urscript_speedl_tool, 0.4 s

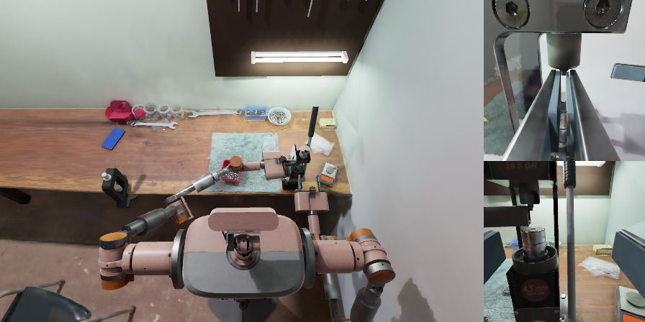R 311 1087 516, -1 -9 100, 100 0 1, 78. L 260 1071 591, 100 0 10, 10 0 -100, 3. Camera 1301, 0 87 49, 100 0 0

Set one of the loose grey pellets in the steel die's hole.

speedl(in_tool([0.000, 0.000, 0.000, 0.00, 0.00, 0.00]), a=5) # right
rq_move(0) # right
speedl(in_tool([-0.001, 0.001, 0.010, 0.00, 0.00, 0.00]), a=5) # left
rq_move(250) # left
